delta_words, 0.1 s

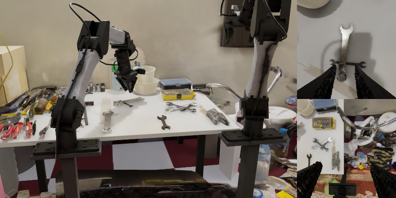R 365 146 1178, -8 90 43, 99 3 12, 94. L -96 387 1303, 13 98 17, 65 5 -75, 38. Camera 456, 0 32 95, 100 0 0

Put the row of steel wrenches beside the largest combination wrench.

R right 0 open 1 L left 2 down 10 away 8 tipnear 1 cw 4 close 1
